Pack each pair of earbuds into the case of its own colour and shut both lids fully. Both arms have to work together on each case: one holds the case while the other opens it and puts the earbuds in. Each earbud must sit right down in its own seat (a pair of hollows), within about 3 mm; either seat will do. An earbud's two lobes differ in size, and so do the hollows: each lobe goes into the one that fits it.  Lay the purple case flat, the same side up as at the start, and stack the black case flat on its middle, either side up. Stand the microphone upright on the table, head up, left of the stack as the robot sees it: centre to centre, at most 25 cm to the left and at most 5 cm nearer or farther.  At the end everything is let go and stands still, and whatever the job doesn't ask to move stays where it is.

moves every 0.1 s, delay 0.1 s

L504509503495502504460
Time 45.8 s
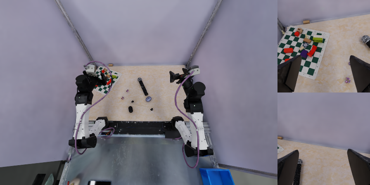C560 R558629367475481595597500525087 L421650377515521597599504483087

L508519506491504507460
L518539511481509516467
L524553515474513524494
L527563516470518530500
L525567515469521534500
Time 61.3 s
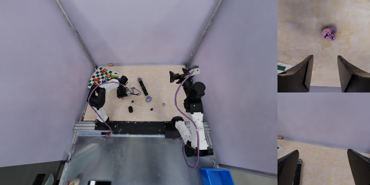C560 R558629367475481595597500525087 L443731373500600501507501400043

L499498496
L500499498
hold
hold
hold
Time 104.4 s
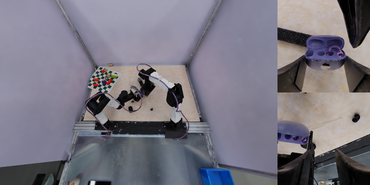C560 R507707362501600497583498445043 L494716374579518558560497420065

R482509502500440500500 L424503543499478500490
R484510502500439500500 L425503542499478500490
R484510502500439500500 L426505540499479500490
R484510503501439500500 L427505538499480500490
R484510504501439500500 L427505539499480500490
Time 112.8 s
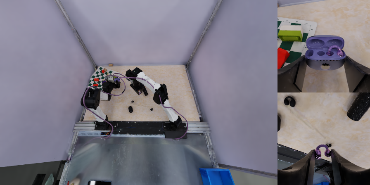C560 R495709367502600499583499556029 L435718411530519594595496470065

R515490503501563501500 L571495457501522500490
R513494503500562501500 L574487455504523500490
R512496504500562501500 L573486456505523500490
R512497505500562501500 L571490455504522501490
R513497506500562500500 L570492455504522501490
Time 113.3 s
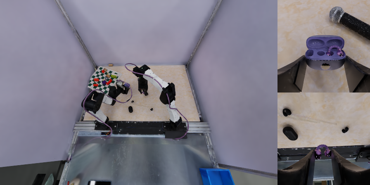C560 R503702364501600498599498490029 L464719394556520580582495443065

R513496507501562500500 L569493455504521501490
R513497507500561500500 L567493456504520501490
R514499506500561500500 L566493458504520500490
R512509508500552500500 L566494461504519500490
R509518508500543500500 L567493466504518500490
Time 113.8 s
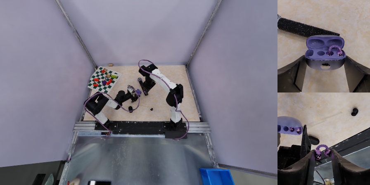C560 R509696363501600499571499430029 L493718372580519557558495419065

R504525510500529500500 L555494475504514500490
R500528511499518500500 L541494483504510500490
R498523512500511500500 L520497494503504501490
R498517512500507500500 L508499503
R500513509500505499500 L503499506
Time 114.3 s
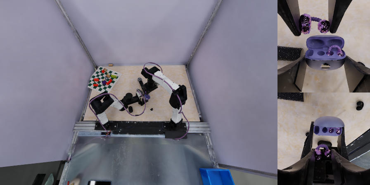C560 R510700364500600500550500413029 L511717361590517541542497409065

R501512508499504499500 L502499506
R501512507499504499500 L501499506
R501512507499504499500 L501500507
R502512506499503499500 L500500506
R502511503498502498500 L500502504
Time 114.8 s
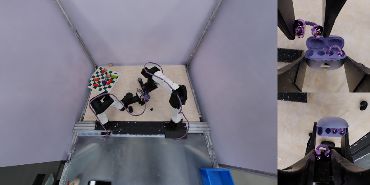C560 R510701365499600501547501412029 L512716362590516541542498409065

R501509502 L499503501
R500507501 L499503500
R499506500
R500503500
hold
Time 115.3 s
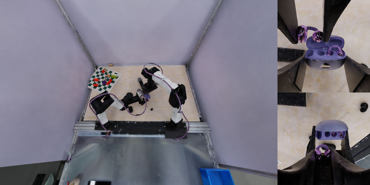C560 R510704366501600499546499411029 L511717362589517542543499410065

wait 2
R500502500
R501505500501499501500
R502512500502499501500
R502516499503498501500
R502513500504498502500
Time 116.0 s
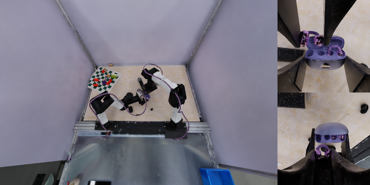C560 R511707365501600498546497411029 L511717362589517542543499410065

R500503503505498503500
R500498505506498503500
R500496504506498503500
R502498502505498503500
R502499501504498502500
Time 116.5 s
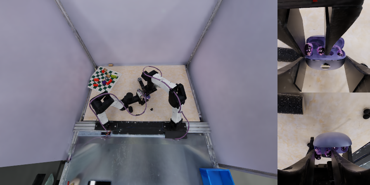C560 R511713365501600498546498411029 L511717362589517542543499410065

R502498502504498502500
R501497502504498502500
R502496502504498502500 L501498500
R502495501503498502500 L501497500
R502494501503498502500 L501496500
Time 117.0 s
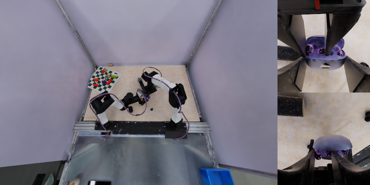C560 R511715366501600499547499412029 L511718362589519542543499410065

R502493500503499501500 L501495500
R502493500503499501500 L501495500
R502493499503499501500 L501496500
R502493499503499501500 L501496500
R502494500 L501496500
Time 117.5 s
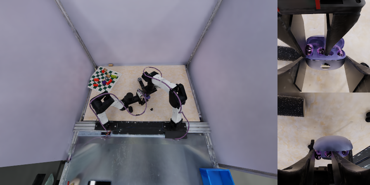C560 R511714366500600500547500412029 L511718362589518542543499410065

R501496501
hold
hold
hold
hold
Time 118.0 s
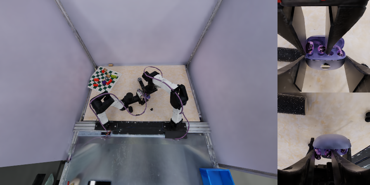C560 R511713366499600502548503412029 L511717362589517542543499410065

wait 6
R500501500499500500514
R500501500499500500508
R499501500499500500506
hold
hold
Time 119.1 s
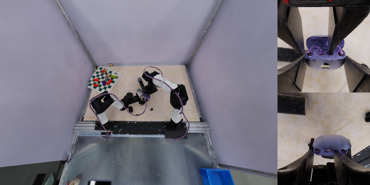C560 R511713366499600502548503412038 L511717362589517543543499410065

hold
hold
R500494500
R501486500
R511483499495501506485
R522482498491501511485
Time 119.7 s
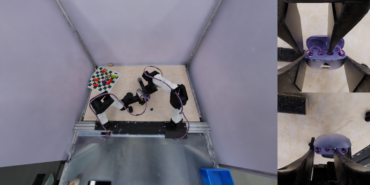C560 R511710367498600502548503412034 L511717362589517542543499410065

R535492500486501518489
R541497500485500524500
R528507495487498524500
R512513494490496524500
R491514492496494520500
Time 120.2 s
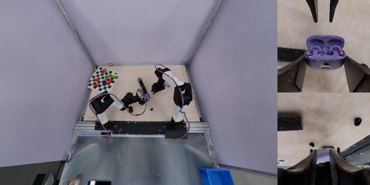C560 R528713370481597487540495408023 L511717362589517542543499410065

R482515493498494516500
R484511495499496511500
R488506498500497507500
R491503498500498505500
R493501497499499504500
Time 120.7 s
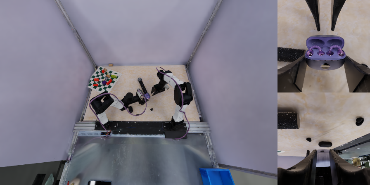C560 R526717369469594484545500410023 L511717362589517542543499410065

R494502496499499503500
R494502495498499503500
R495502496
R496501497
R497500498
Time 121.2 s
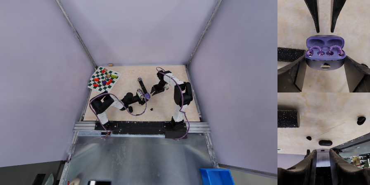C560 R525717368467593483545500411023 L511717362589517542543499410065

hold
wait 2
R497499498500500499500
R494498496501500498500
R492497494503500493500
R491496494505501488500
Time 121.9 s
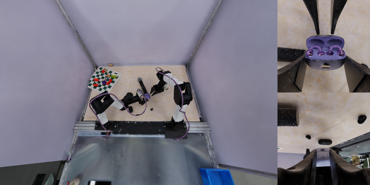C560 R523717367467593482546500411023 L511717362589517542543499410065

R494492497509502483500
R497486500512503480500
R497480501514503480500
R497474503515504480500
R497475503515504482500
